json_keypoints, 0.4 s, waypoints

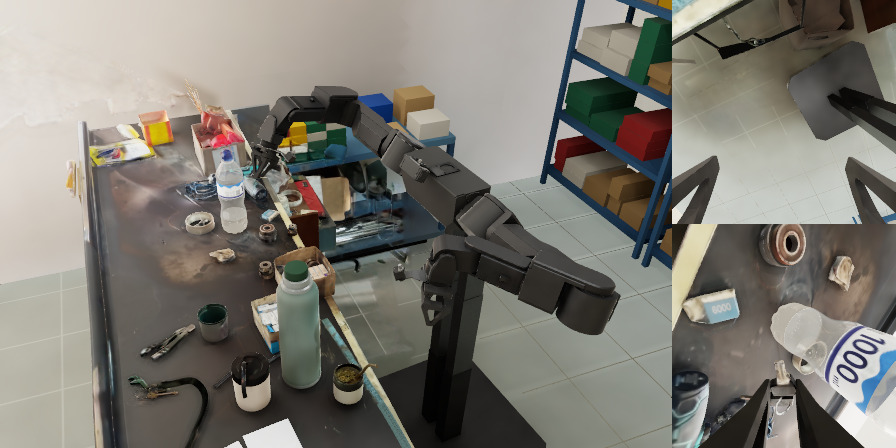R 498 -440 155, 50 21 -84, 74 40 54, 19. L 333 295 126, 11 -7 -99, -52 -85 0, 99. Base. Camera 1039 1231 1156, -36 -74 -56, -90 44 0
{"right": {"points": [438.3, -465.8, 255.3, 483.7, -447.9, 144.0, 512.6, -432.2, 165.2]}, "left": {"points": [319.6, 303.1, 244.8, 302.3, 243.7, 126.0, 364.4, 345.4, 125.8]}, "base": [0.0, 0.0, 0.000]}

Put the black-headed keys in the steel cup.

{"right": {"points": [490.9, -326.8, 245.1, 549.2, -309.0, 140.9, 571.1, -308.7, 156.7]}, "left": {"points": [319.6, 303.1, 244.7, 302.3, 243.7, 125.9, 364.4, 345.4, 125.7]}, "base": [0.0, 0.0, -0.001]}
